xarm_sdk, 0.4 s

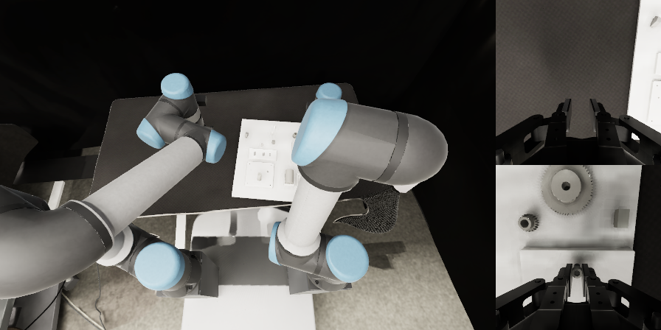R 479 -263 52, 0 0 -100, -14 -99 0, 12. L 429 179 181, 9 -1 -100, -9 -100 0, 23. Camera -96 3 949, 47 0 -88, -4 -100 -2
right.set_servo_cartesian([479.1, -263.3, 51.9, -180.0, -0.1, -7.8])
right.set_gripper_position(116)
left.set_servo_cartesian([428.7, 178.8, 180.7, -179.8, -4.9, -5.2])
left.set_gripper_position(227)

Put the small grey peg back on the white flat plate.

right.set_servo_cartesian([478.4, -262.7, 44.4, -180.0, 0.0, -7.8])
right.set_gripper_position(0)
left.set_servo_cartesian([428.7, 178.9, 180.7, -179.9, -5.0, -5.2])
left.set_gripper_position(226)
